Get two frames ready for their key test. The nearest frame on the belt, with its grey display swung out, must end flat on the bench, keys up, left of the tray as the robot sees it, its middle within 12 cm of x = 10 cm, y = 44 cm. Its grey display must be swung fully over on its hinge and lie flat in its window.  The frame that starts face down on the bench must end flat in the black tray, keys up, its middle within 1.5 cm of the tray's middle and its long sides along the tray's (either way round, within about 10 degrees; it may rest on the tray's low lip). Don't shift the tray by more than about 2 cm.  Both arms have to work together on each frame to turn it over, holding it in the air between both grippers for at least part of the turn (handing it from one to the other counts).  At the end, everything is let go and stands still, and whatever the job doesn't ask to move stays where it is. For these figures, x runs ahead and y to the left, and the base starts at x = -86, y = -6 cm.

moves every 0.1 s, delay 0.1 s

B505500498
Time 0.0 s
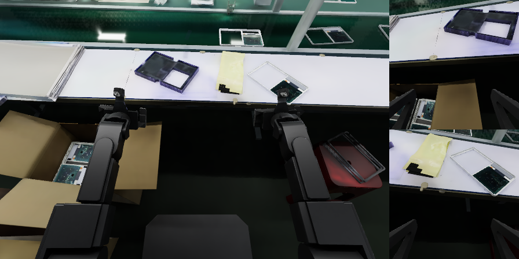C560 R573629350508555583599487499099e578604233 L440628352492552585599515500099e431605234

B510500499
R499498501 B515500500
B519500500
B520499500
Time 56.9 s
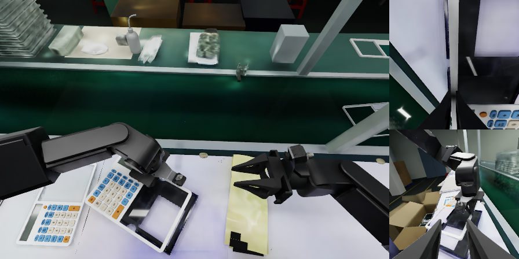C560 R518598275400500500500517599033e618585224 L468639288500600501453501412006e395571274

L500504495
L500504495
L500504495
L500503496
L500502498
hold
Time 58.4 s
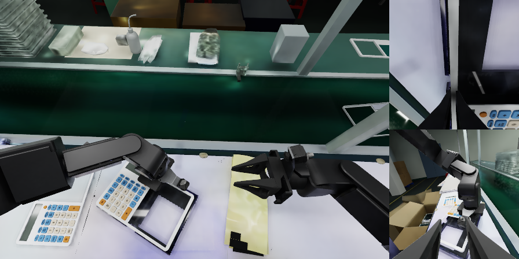C560 R518598275400500500500517598033e618585224 L470654288500600500453500412006e401577272

L500509500
L500507500
L500507501
L500507500
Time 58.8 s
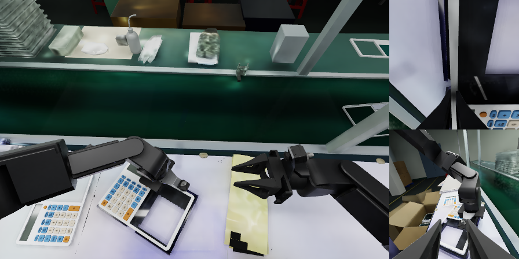C560 R518598275400500500500517598033e618585224 L470656288501600500453500412006e401579272

L499508499
L499505499
L500502500
hold
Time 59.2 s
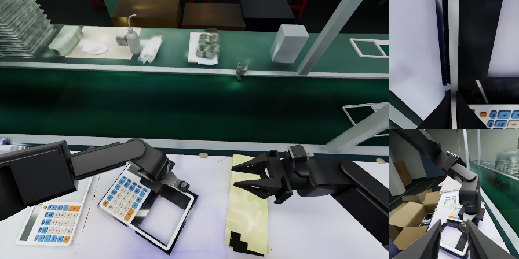C560 R518598275400500500500517598033e618585224 L470658287500600500453500412006e402579272

hold
L501501501
L503502500
L503503500
L501504500
L499503500
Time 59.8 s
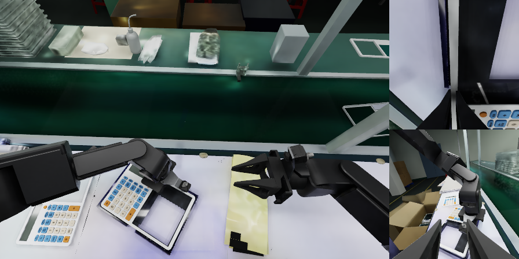C560 R518598275400500500500517598033e618585224 L471659288501600500453500412006e403580272

L499502500
L499501500500500501514
L499502499499500501512
L499501499499500500510
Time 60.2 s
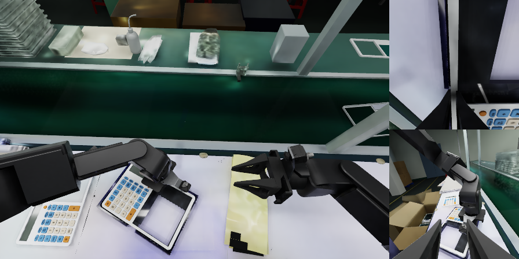C560 R518598275400500500500517598033e618585224 L470659288500600500453500411016e403580272

hold
hold
hold
L500498500
L500495500
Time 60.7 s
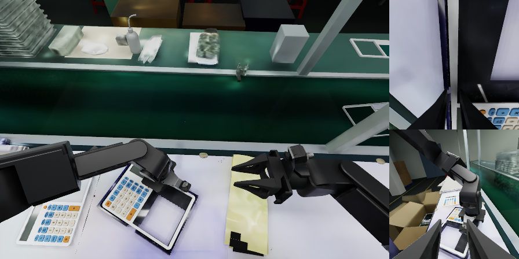C560 R518598275400500500500517598033e618585224 L470659287500600499454499411016e403580272

L499493501
L499491501
L499487502
L498483504
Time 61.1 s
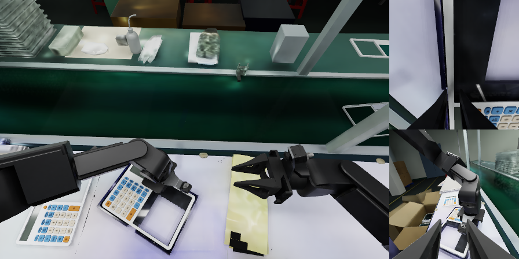C560 R518598275400500500500517598033e618585224 L471657286500600497453498412016e403579273

L496472506
L494462507
L496451509503499499500
L497446509504499499500
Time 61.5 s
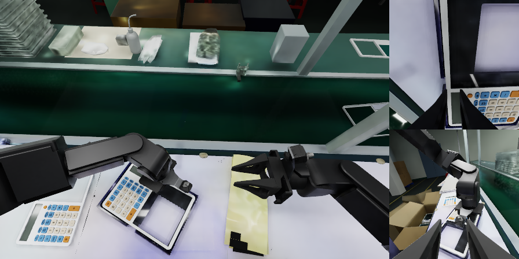C560 R518598275400500500500517598033e618585224 L471645285499600496453496412016e400576274

L497464508504500499500
L498485507503501499500e493488506
L496497505e496493503
L494498505
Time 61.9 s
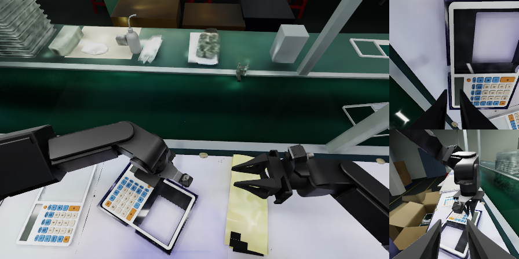C560 R518598275400500500500517598033e618585224 L472636286501600498453499412016e398572276

L494499504
L494499503
L495499503
L497499503
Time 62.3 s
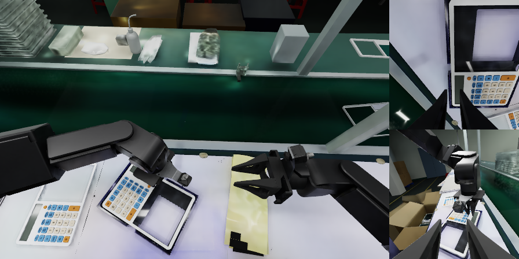C560 R518598275400500500500517598033e618585224 L471636287500600499453499412016e397571276

L499500502
hold
hold
hold
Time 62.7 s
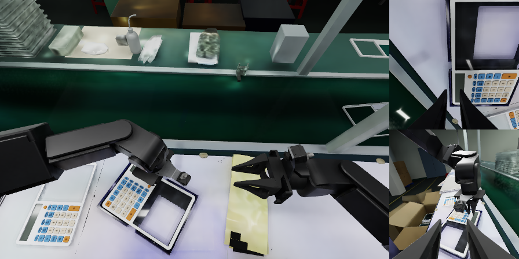C560 R518598275400500500500517598033e618585224 L471636287500600499453499412016e397571276

hold
hold
hold
hold
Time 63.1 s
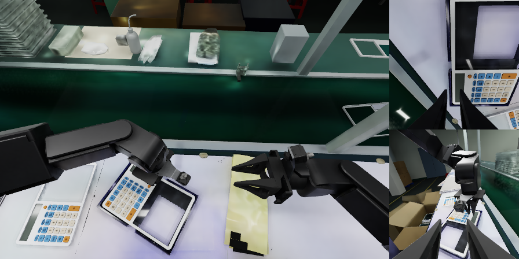C560 R518598275400500500500517598033e618585224 L470636287500600499453499412016e397571276

hold
hold
hold
hold
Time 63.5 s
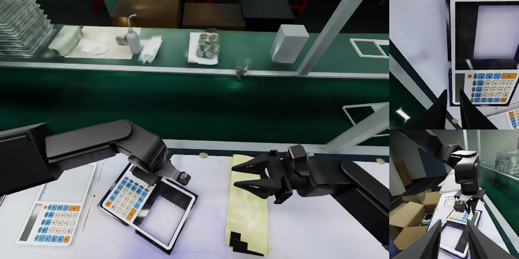C560 R518598275400500500500517598033e618585224 L470636287500600499453499412016e397571276

hold
hold
hold
hold
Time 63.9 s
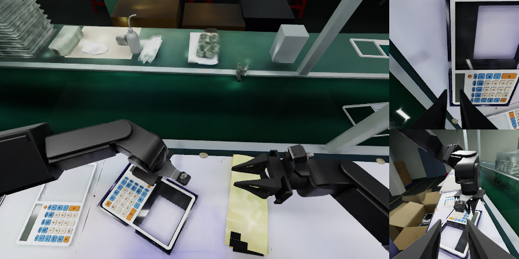C560 R518598275400500500500517598033e618585224 L470636287500600499453499412016e397571276

done
